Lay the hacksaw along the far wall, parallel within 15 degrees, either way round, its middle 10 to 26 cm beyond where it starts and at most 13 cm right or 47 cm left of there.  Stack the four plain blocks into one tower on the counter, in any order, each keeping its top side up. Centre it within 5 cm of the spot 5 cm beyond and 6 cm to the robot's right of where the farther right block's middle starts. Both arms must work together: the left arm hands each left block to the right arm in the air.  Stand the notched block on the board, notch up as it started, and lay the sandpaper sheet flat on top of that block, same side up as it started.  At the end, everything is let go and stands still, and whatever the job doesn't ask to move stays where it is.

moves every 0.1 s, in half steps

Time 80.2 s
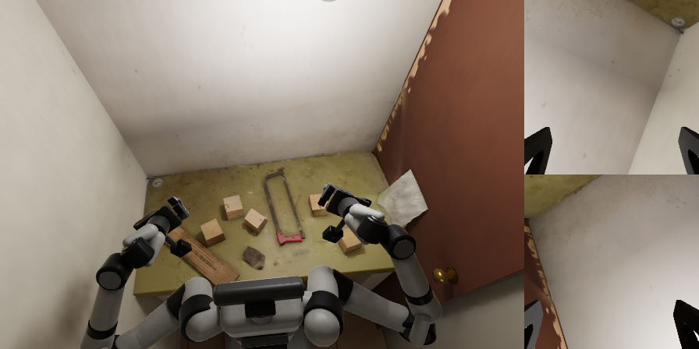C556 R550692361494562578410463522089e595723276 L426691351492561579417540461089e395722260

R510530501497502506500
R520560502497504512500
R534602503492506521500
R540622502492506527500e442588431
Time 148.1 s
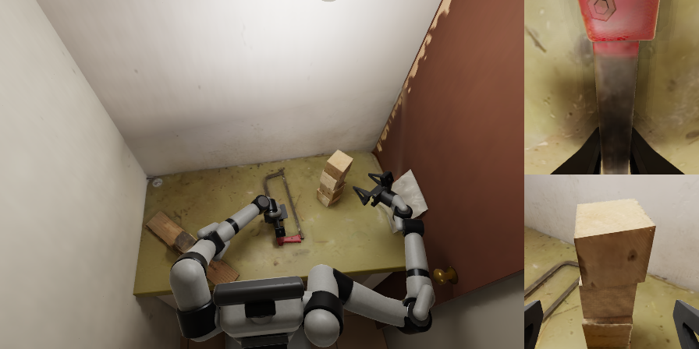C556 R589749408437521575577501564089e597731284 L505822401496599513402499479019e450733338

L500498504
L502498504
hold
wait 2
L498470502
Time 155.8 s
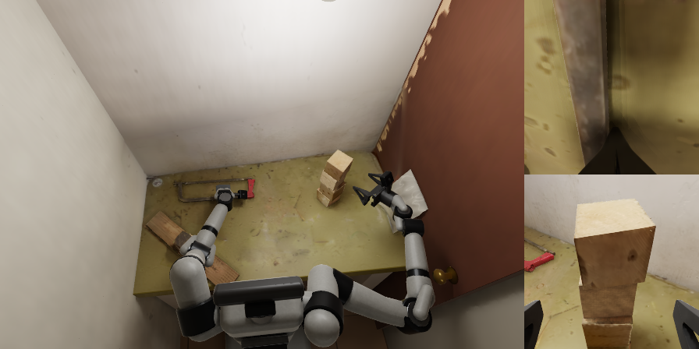C556 R589749408437521575577501564089e597731284 L443822428483595525506527404000e439741332

L502490524
L505490516
L503492510
L501492510
L501492510
L501492510
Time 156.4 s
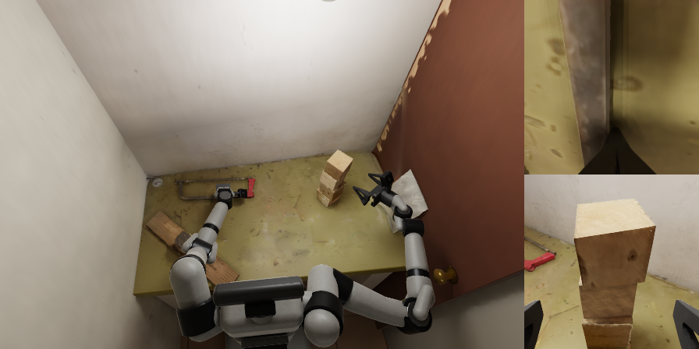C556 R589749408437521575577501564089e597731284 L443822429483595526506527404000e440740334

L501494508
L501494506
L501496506
L502496504
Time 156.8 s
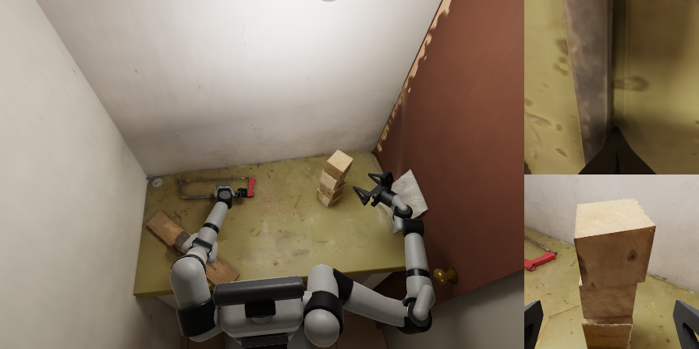C556 R589749408437521575577501564089e597731284 L443821430483595527506528404000e440740334

hold
L498504498
L498504496
hold
L498504496
hold
L504486480
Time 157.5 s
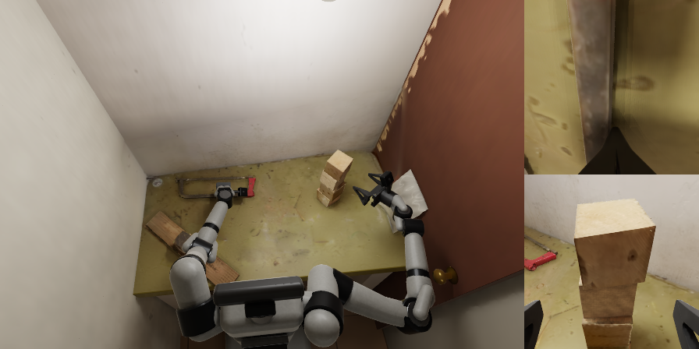C556 R589749408437521575577501564089e597731284 L443820431483594528506530405000e439740333

L508472461
L511448441498500500514
L506436428496498502508
L513416425494498501540
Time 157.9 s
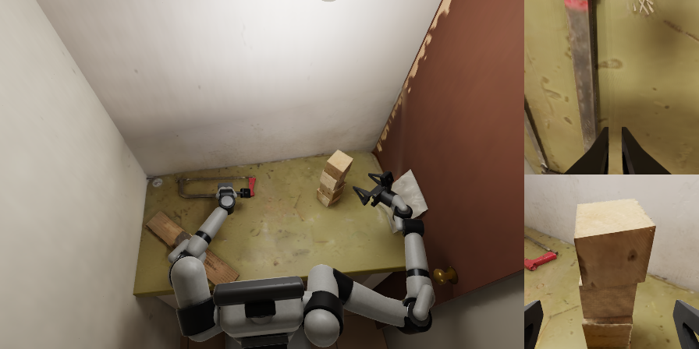C556 R589749408437521575577501564089e597731284 L448806421484594530505531405014e427743324

L519404427496498500540
L511422445498500502540
L501444462498500504540
L494480475496498504538
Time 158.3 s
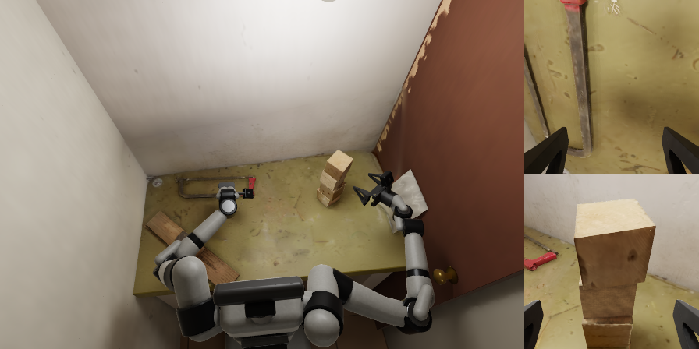C556 R589749408437521575577501564089e597731284 L452791412484594529505530405074e418740321

L497498488498498502524
L499504494498498500508
L499504494
L499504494
L499504494
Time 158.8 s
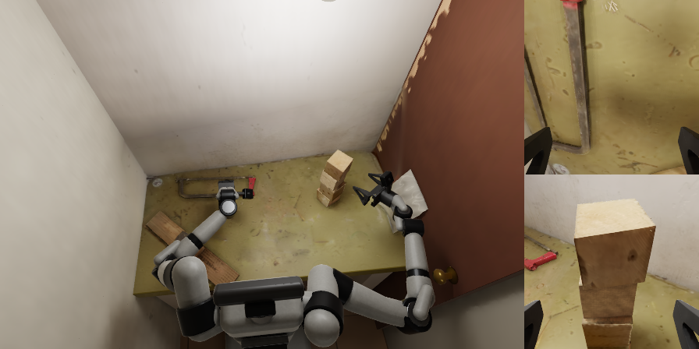C556 R589749408437521575577501564089e597731284 L451791412484594529506530405089e418739320

L499504494
L498504496
hold
hold
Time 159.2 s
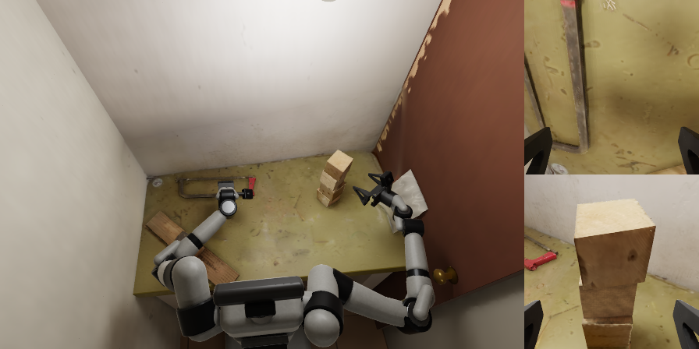C556 R589749408437521575577501564089e597731284 L451791412484594529506530405089e417739320

hold
hold
hold
hold
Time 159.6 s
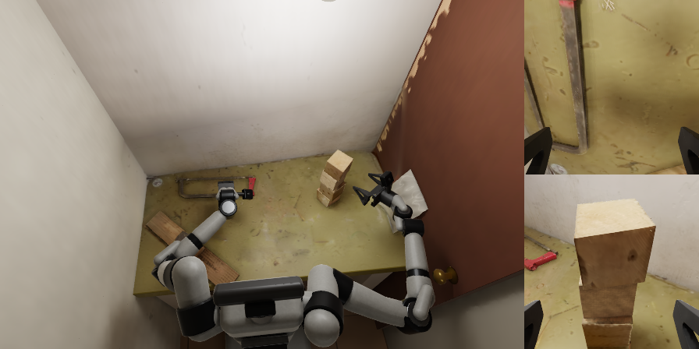C556 R589749408437521575577501564089e597731284 L451791411484595528506530405089e417739320

hold
hold
hold
hold
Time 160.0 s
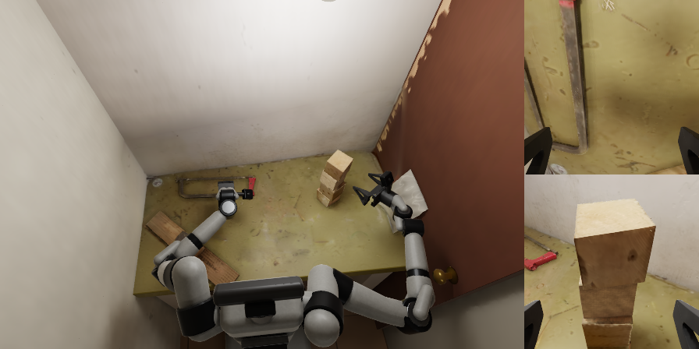C556 R589749408437521575577501564089e597731284 L451791411484595528506530405089e417739320

hold
hold
hold
hold
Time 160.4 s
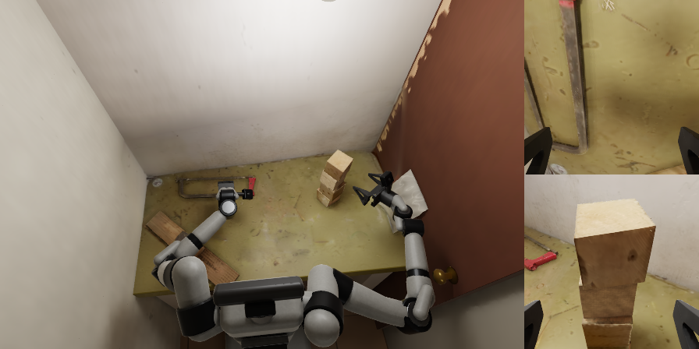C556 R589749408437521575577501564089e597731284 L451791411484595528506530405089e417739320

done
